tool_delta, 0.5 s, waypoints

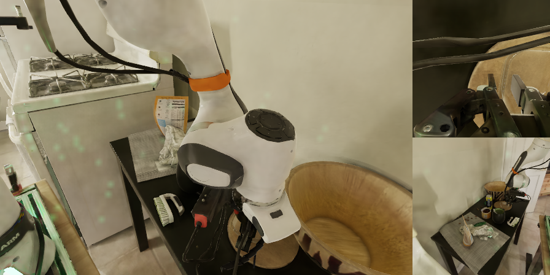R 119 476 314, 7 98 16, 41 -17 89, 26. Camera 512, 2 53 85, 100 -4 0

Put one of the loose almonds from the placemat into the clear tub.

R521547434502500480499
